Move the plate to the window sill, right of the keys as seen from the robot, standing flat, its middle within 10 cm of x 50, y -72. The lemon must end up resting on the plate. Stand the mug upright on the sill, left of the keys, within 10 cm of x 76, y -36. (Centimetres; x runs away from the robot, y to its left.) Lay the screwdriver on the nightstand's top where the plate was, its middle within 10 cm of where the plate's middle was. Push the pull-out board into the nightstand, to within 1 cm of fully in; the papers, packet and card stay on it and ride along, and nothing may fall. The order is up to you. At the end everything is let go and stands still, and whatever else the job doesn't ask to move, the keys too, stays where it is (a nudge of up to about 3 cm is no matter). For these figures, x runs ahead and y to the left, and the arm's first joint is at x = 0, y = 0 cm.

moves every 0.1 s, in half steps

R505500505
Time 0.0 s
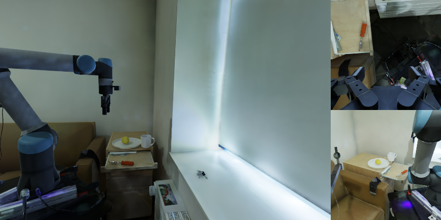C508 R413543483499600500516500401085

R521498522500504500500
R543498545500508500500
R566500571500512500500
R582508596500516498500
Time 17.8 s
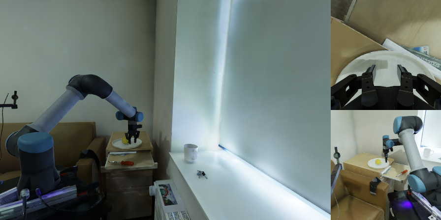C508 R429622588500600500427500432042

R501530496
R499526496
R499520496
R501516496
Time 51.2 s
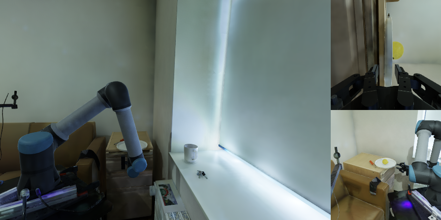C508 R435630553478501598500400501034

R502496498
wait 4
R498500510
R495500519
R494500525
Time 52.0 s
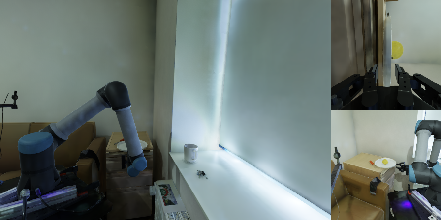C508 R435630555478500598500400500034

R492502525
R494504525
R492504527
R494506527
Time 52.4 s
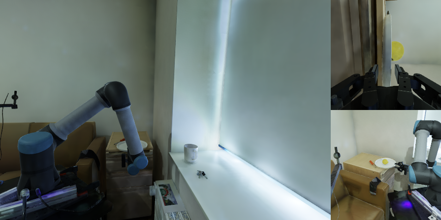C508 R434629559478500598500400500034

R492506527
R492506525
R492506523
R493506519
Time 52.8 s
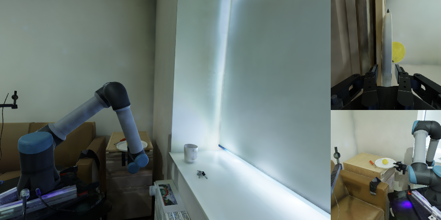C508 R434629564478500598499400500034

R494506515
R494506511
R497506508
R497506504500500502466
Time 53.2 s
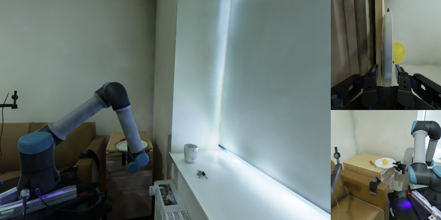C508 R433629565478500598500400500033

R498506502500500502466
R498506502500500500467
R498506502500500500481
R500502502500500500485
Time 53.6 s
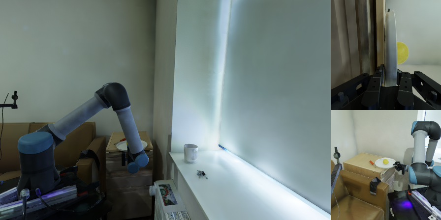C508 R433630565478500598500400500010

R500500502500500500490
R500498500500500500490
R500498500500500498490
hold
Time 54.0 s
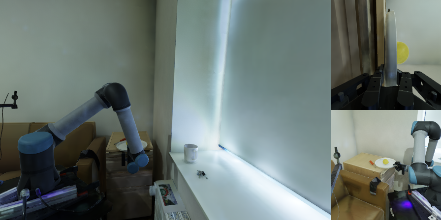C508 R433630565478500598500400501010

hold
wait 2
R502494500
R502490500
R500484500
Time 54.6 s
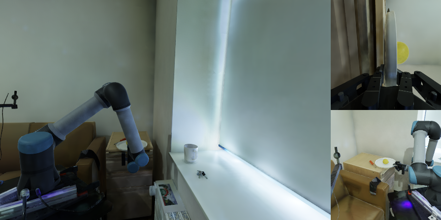C508 R433629565478500598500400500010

R500480500
R500474500
R500468500
R500466500
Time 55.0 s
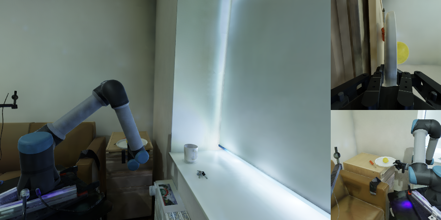C508 R433625566478500598500400500010

R500466500
R500480500
R498490500
hold
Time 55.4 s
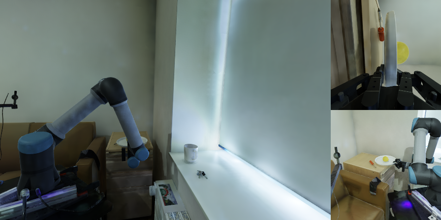C508 R433621566478500598500400500010

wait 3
R506498491500502500490
R527492468500506500490
R555484434500512500490
R583476398500518500490
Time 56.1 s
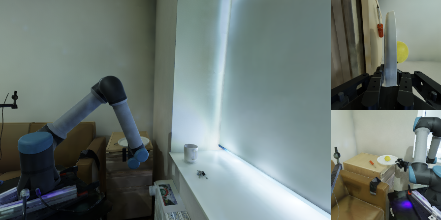C508 R439620558483501598500400501010

R598470368500524500490
R604464340500528500490
R597460319500530500490
R588460303500532498490
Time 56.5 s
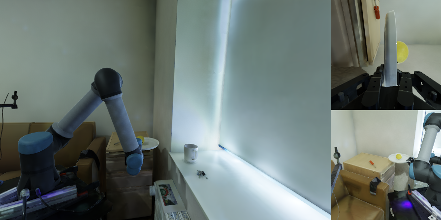C508 R457613529500501600501400501010

R571460297500534498490
R552460298500536498490
R531460306500536500490
R514464322500536500490
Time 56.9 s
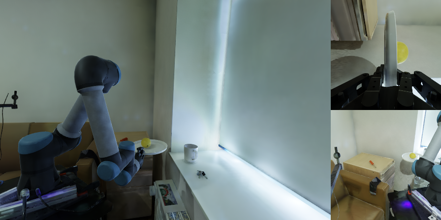C508 R465606493523500597500400500010

R501468342500534500490
R491472365500530500490
R487478389500526500490
R483482412500522500490
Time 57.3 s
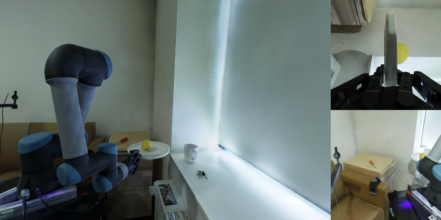C508 R464601469541500591500400500010

R486488437500516500490
R489492464500510502490
R496498485
R498500498
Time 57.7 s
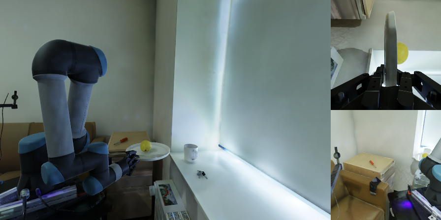C508 R463599462546501589500400501010

R498500500
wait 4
R509502493502502500490
R534506479502510500490
R572510457500520500490
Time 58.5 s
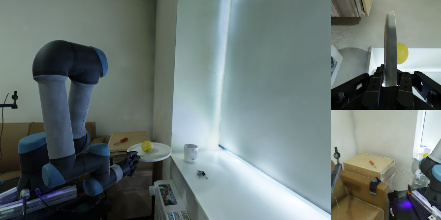C508 R466600460549500587500400500010

R608516432500530500490
R634520410500538500490
R651526390500546500490
R659530375500552500490
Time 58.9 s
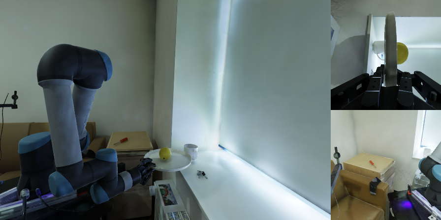C508 R490604443570500572501400500010

R664534362498554500490
R656534357498554498490
R642534356498552500490
R625532362500548500490
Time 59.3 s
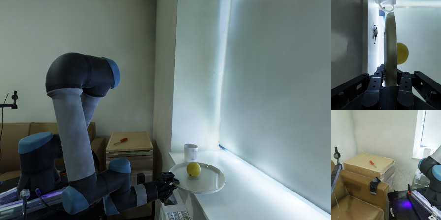C508 R518610417590501544501400500010

R607530373500544500490
R586524394500536498490
R561518419498528498490
R536512449498516500490
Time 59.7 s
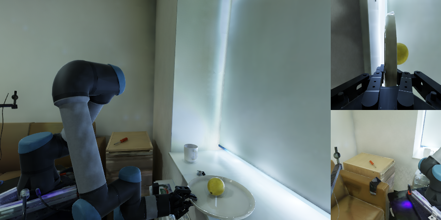C508 R532614399597500525500400499010

R518506478498508500490
R507500497
R504498501
hold
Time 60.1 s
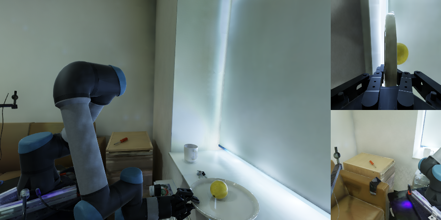C508 R533615397598501521501400500010

hold
R502496500
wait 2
R502506500
R502512500
R500518500
R500518500
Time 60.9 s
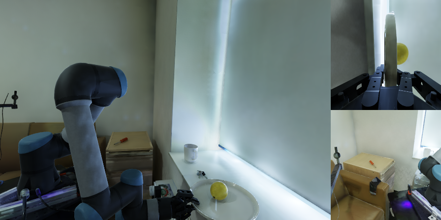C508 R534617397598500522500400500010

R500520500
R500522500
R500518500
R500514498
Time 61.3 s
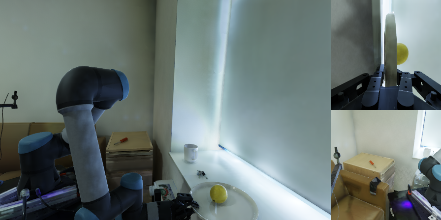C508 R534621397598500522500400500010

R502508498
R500506498
R500504500
hold
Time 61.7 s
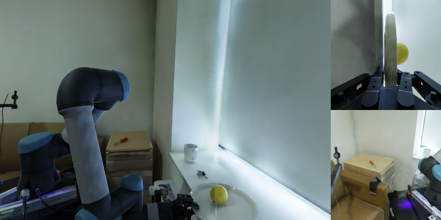C508 R534621397598500522500400500010

R500502500500500500526
R500502498500500500526
R500502498500500500526
R498502500500500500517
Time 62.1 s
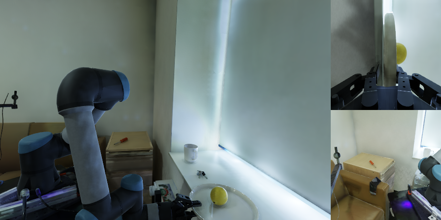C508 R534621397598500522500400500033

R498502500502500500506
hold
hold
hold
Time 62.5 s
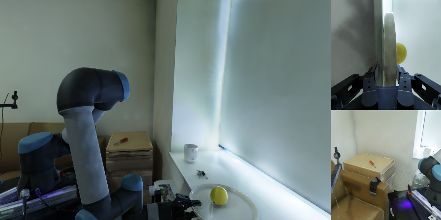C508 R534621397598500522500400500036

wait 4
R488502498
R476500496
R467500493
R469496493
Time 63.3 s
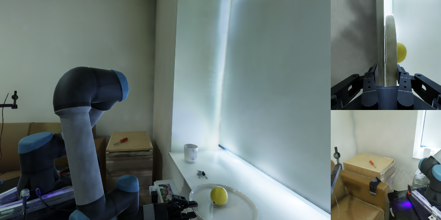C508 R529622396598500522501400499036

R471496491
R471494491
R471494491
R471494493
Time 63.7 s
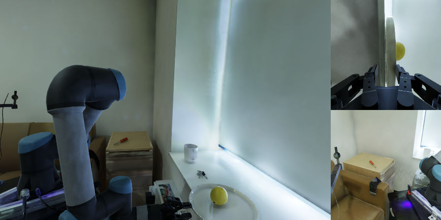C508 R524622395598500522501400499036

R481484495496500512500
R490474496492500523500
R498464498491500531500
R500464498491500529500
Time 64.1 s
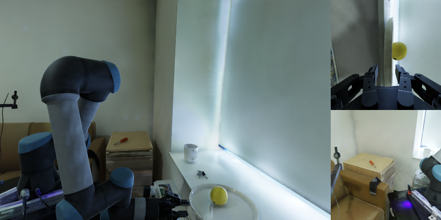C508 R521619394596516521515401502036

R502464498491500529500
R502466498491498529500
R510476500493498519500
R518486503495500507500
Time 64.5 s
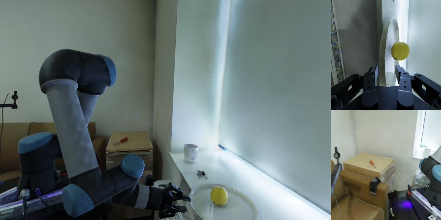C508 R522615394593532521531405506036

R525492506
R525494506
R529496507
R531498507
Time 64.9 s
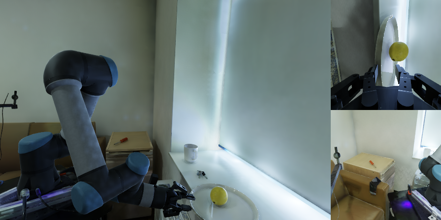C508 R526615395593531520531405507036

R533498509
R533498509
R533498509
R535498508
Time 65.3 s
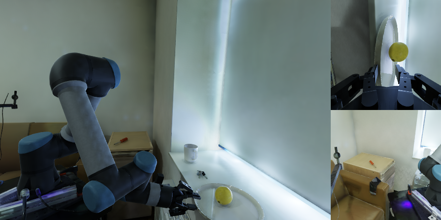C508 R532614396593532520531405507036

R523498506
R521498505
R521500507
R527500508
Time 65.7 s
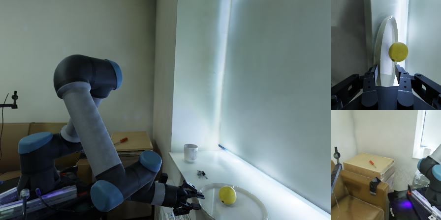C508 R536615397593531520531405507036

R525500508
R515498504
R514498504
R515498504
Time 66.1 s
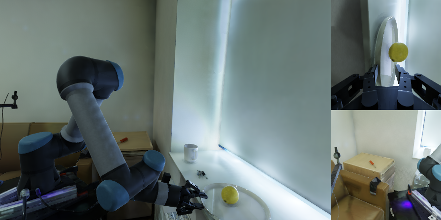C508 R538615398593532520531405507036

R515498504
R512498504
R510498504
R502488502500500498507
